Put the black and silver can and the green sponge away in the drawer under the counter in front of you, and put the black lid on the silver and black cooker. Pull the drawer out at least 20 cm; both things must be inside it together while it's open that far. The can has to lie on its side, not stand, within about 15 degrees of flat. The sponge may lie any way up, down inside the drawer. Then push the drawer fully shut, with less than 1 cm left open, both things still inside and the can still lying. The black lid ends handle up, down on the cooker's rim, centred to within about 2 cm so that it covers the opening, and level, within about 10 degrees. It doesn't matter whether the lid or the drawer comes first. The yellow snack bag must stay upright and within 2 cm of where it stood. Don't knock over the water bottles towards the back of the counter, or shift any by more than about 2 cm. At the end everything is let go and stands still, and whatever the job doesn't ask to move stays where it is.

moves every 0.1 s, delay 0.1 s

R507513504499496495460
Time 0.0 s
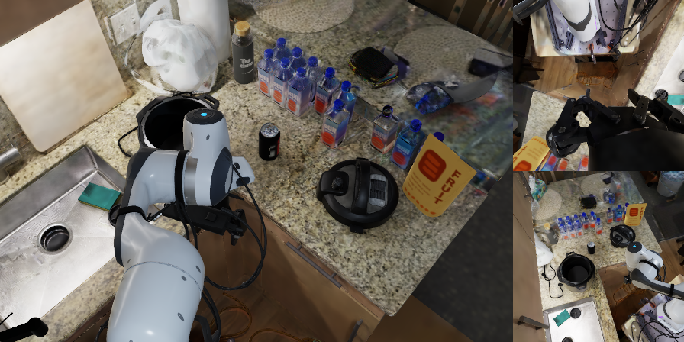C556 R474759379502598478408510537087e465671276

R513526508499493489460
R516532510499491487460
R519538512498490484460
R521540513498489483466
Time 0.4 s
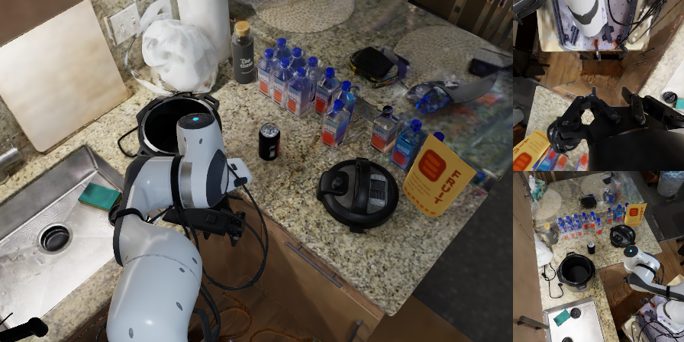C556 R477767380513597478407520530055e465670280

R521536513499491484476
R522537514499491483486
R523538515499490483500
R522535514500491484500
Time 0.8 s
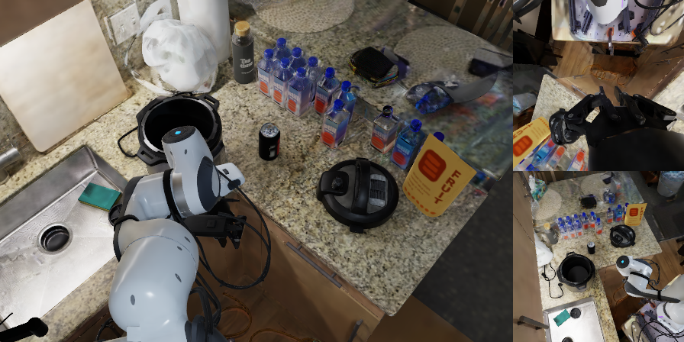C556 R483778384531593479408535519030e465669287

R522537514500491484500
R523538515500491483500
R520535514500492484500
R520537515499491484500
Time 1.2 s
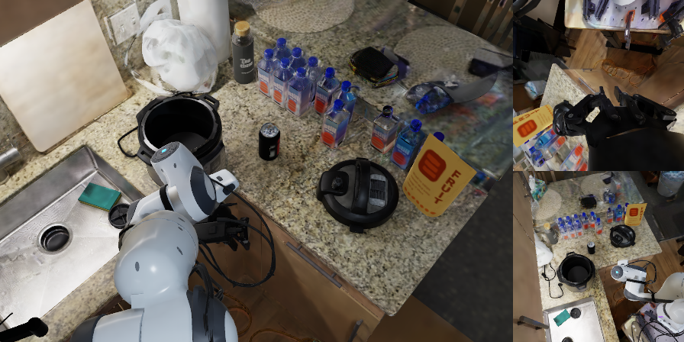C556 R489789387548586482414550509030e465668297

R520540516499490484500
R518537515500491486500
R518540516500491486500
R519541517500491485500
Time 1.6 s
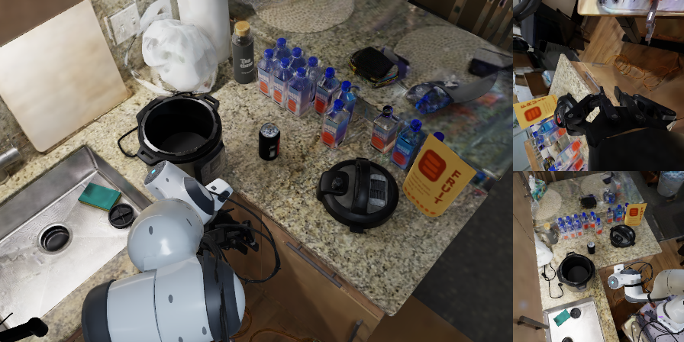C556 R495799390564576487423564499030e468668311

R517537517500492486500
R516540518500492486500
R518540520499491485500
R517535520499492485500
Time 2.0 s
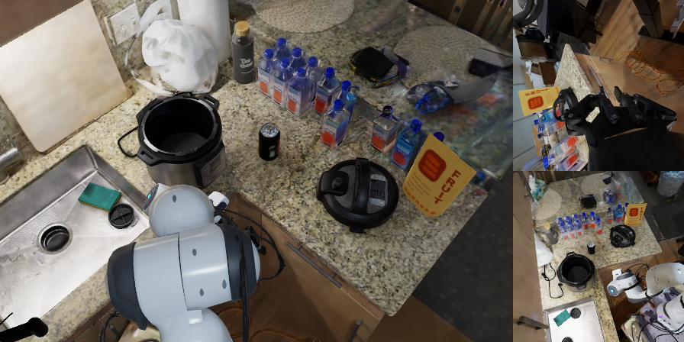C556 R500810392575566495434575490030e473672326

R519537520499492484500
R521538521500491483500
R520534519500492484500
R524535517500492484500
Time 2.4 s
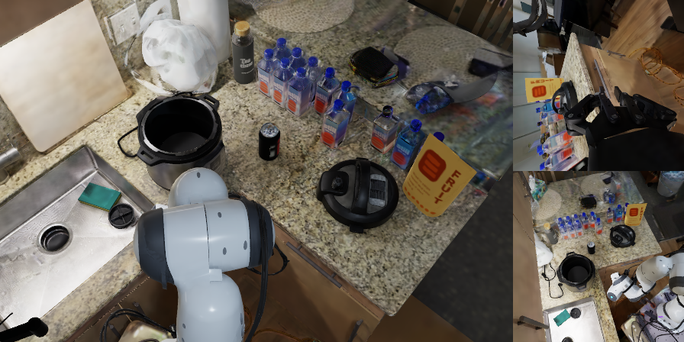C556 R506821396584554502447583482030e479680342

R526532517500492484500
R526528516501492484500
R519520514501494488500
R517516512501495489500
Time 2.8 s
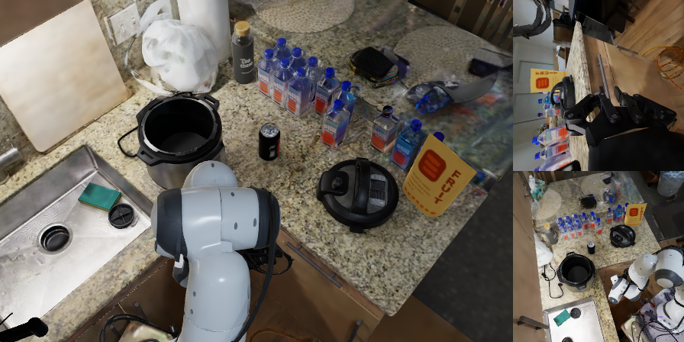C556 R513830398590542508461589477030e481689355

R515511512502495490500
R515508512502495491500
R514507511502496492500
R513506510502497493500
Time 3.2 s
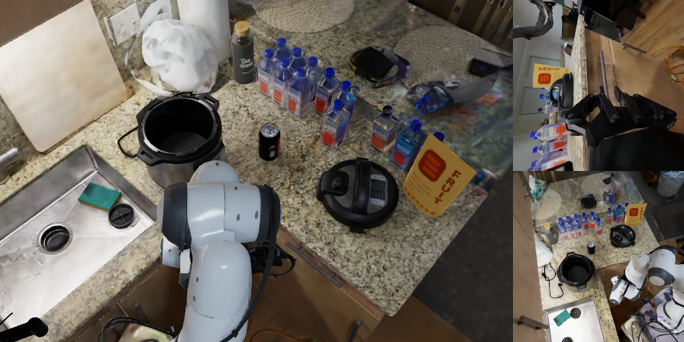C556 R517833399593536512468591475030e482695360

R511504509502497493500
R510504509502497493500
R510504509502497493500
R509504509502497494500
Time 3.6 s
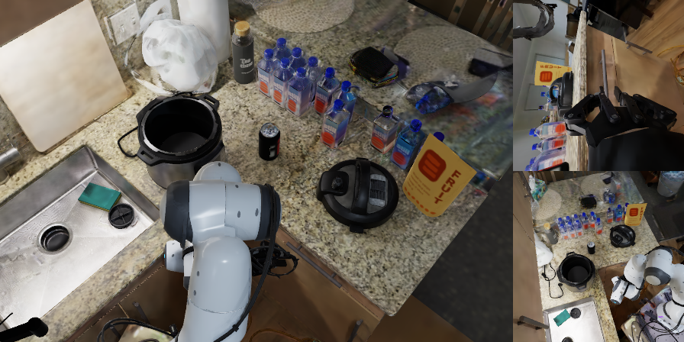C556 R520835400594532514473592473030e482698363

R507502508503498495500
R505500507503498496500
R504498507503499497500
R503497507503499497500
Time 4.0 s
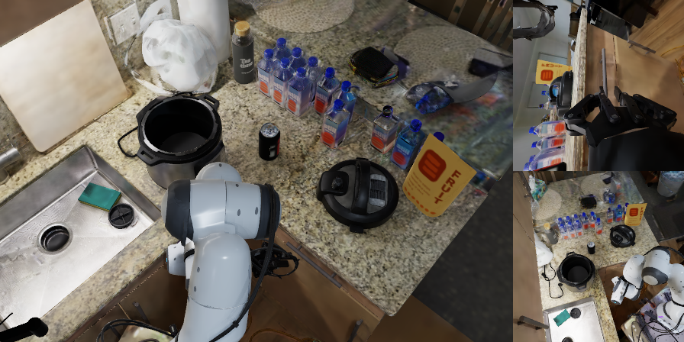C556 R521837400594530515475593473030e482700365

R503496507503499497500
R503496507502499497500
R502498505
R502499504
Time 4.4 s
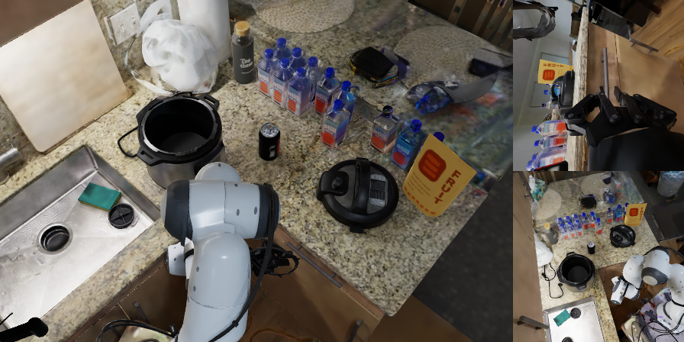C556 R521836401595528516477594474030e481701365

R501500502
hold
hold
hold
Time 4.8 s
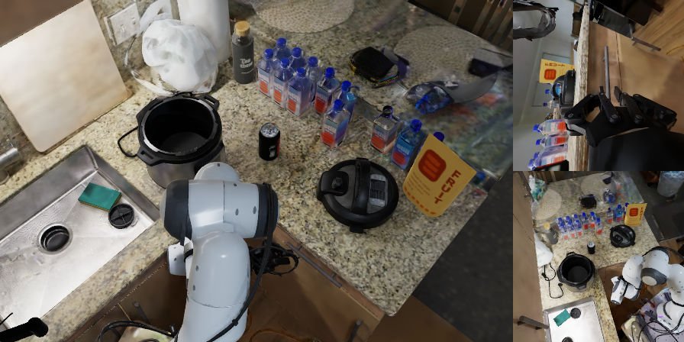C556 R522836402595527517477594475030e481701366

hold
R511503500
R520505501
R526508501
R520509500
R517510500500501503500
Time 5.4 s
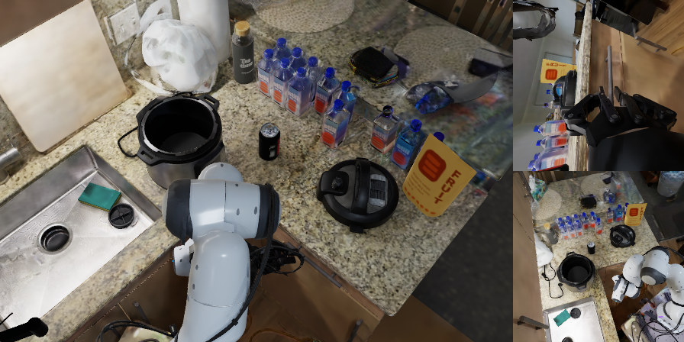C556 R528836403595524518480595475030e482702366

R514511500500500504500
R513511500500500504500
R512510499500501504500
R511510499499501504500
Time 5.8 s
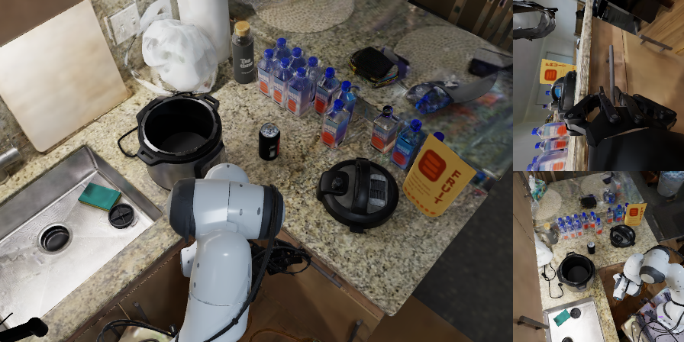C556 R532837403595524519481595475030e484703367

R510510499499501504500
R510510499499501504500
R510510499499501505500
R507510499499501505500
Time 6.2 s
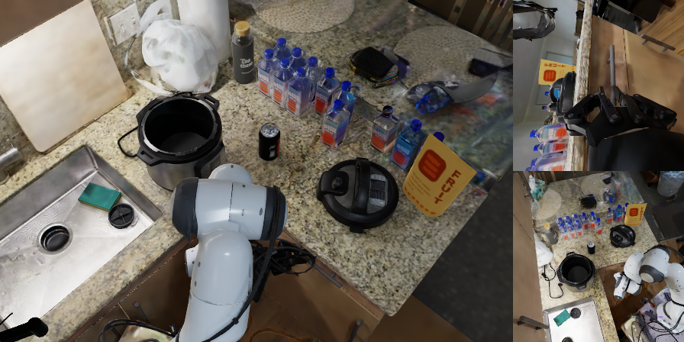C556 R534838403595524519481595475030e485704367

R505508499500501504500
R502507498500501504500
R501507498499501504500
R500507498499501504500
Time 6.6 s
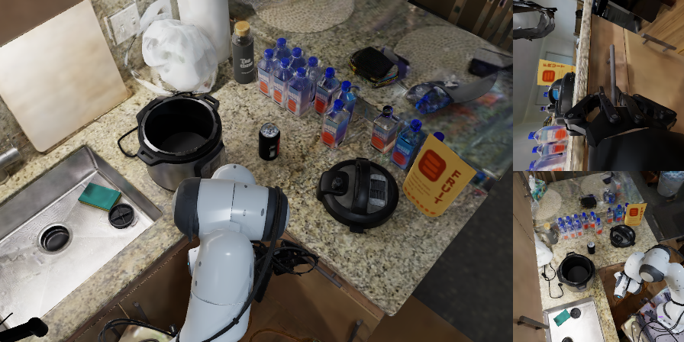C556 R535838403595524519481595475030e486704367

R500507498499501504500
R501505499499501503500
R501503499
hold
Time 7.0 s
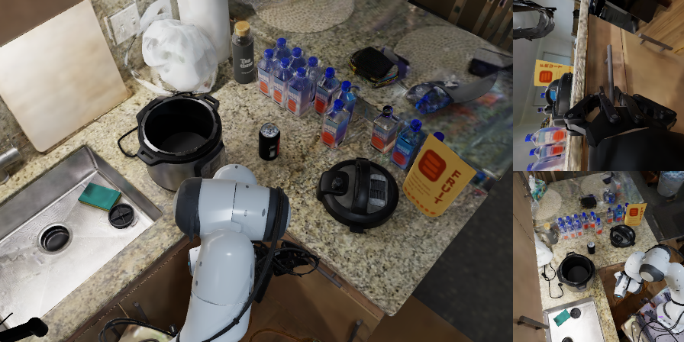C556 R536840403595527518478594475030e486704367

hold
hold
R498499501
R498499501
hold
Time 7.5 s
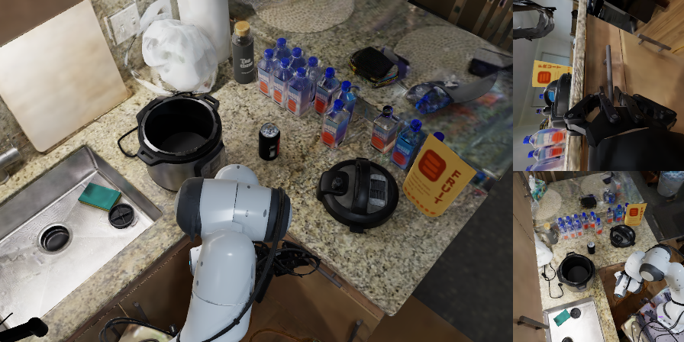C556 R536840403595527518477594475030e487704367

hold
hold
hold
hold
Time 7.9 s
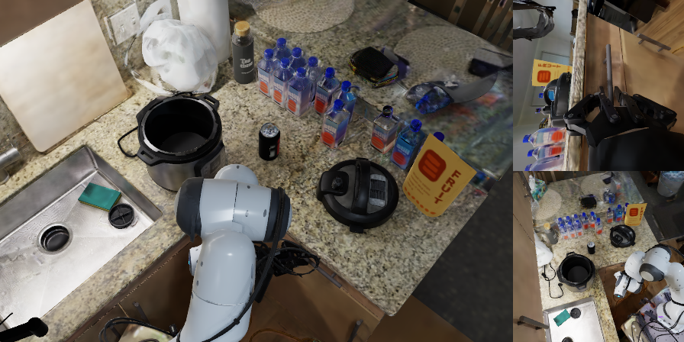C556 R535840403594528518477594474030e487704367

R501499499500500500470
R501499499500500500470
R501499500500500500472
R500499499500500500483
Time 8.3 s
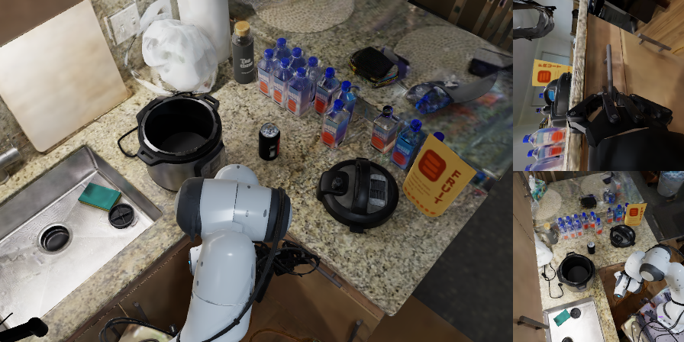C556 R536839403595527518478594475013e487704367

R499502499500500501487
R499502498500500501487
R499502498500500501487
R499502499
R499502499
R499502499
R499502499
R499501499
R499502498
R499502498
R499501499
R499501499
R499501499
R499501499
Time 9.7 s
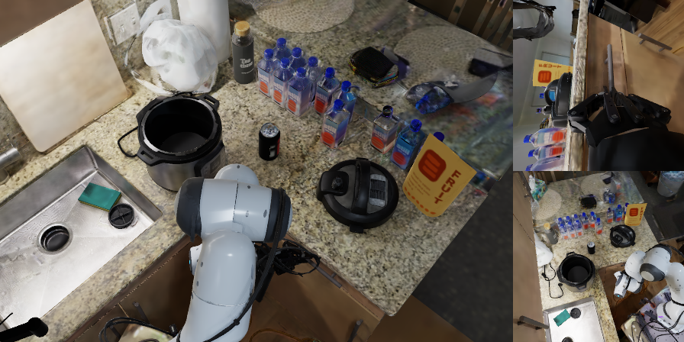C556 R536839403594528518477594475013e487703366

R499501499
R499501499
R499501499
R499501499
R499501499
R499501499
R489501487497500503490
R479501476494500505490
R469501466491500508490
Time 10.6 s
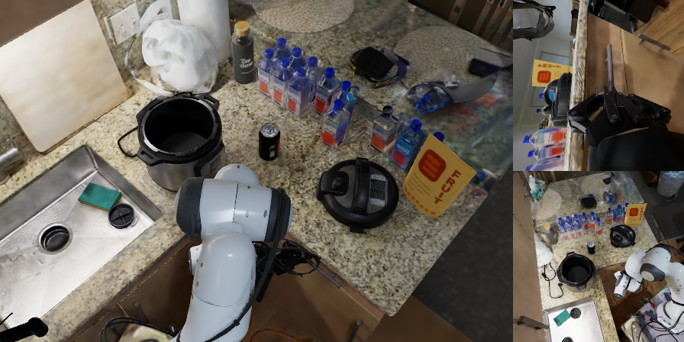C556 R535839402594529518476593474013e487702365

R472501469492501507490
R469501466490502508490
R468501465490502508490
R466501462488502509490
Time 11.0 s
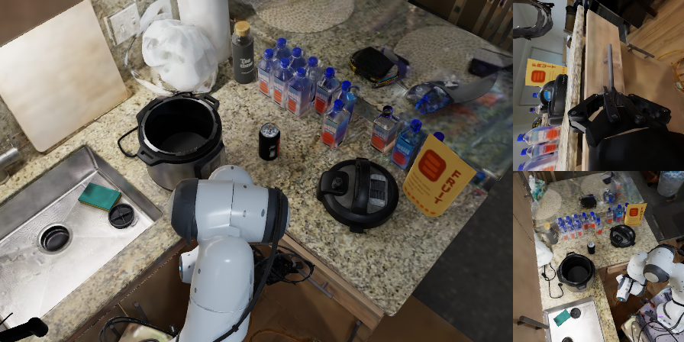C556 R526840393592537516470589467013e485697362

R472500469491502508490
R471501468490502508490
R470501467490502508490
R467501464489502509490
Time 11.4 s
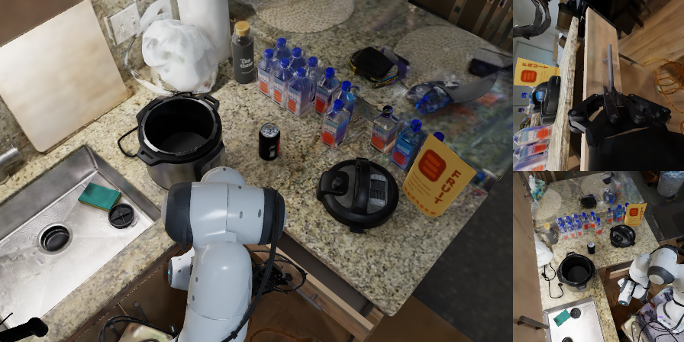C556 R518840384588545513463584459013e483693358

R473500470491501507490
R471500469490501508490
R470501467490501508490
R469501466489502509490
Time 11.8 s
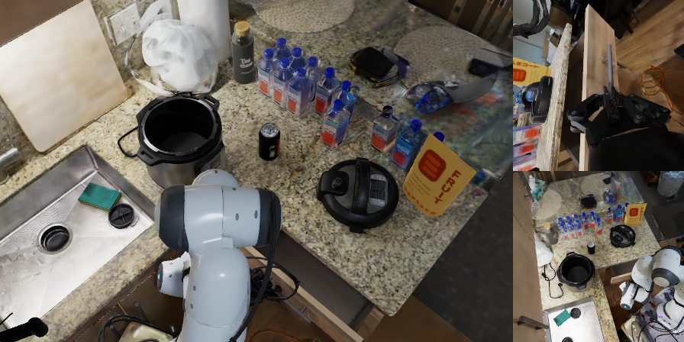C556 R510840375585552509458577452013e481689354

R473500471491502507490
R476500473491502507490
R479500477492502506490
R481500480493502505490
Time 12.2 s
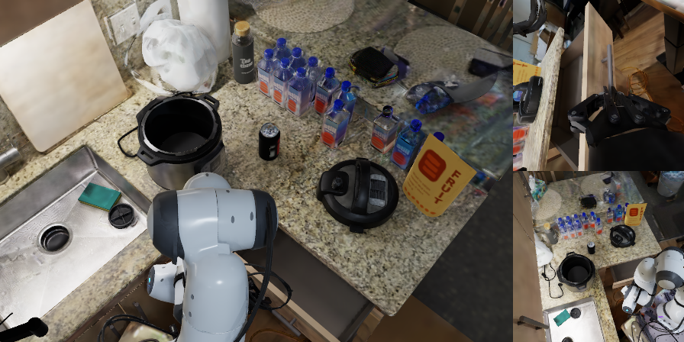C556 R503840367581558505453570447013e479686351

R484500483494502504490
R486500485494502504490
R488500488495502503490
R490500489495502503490
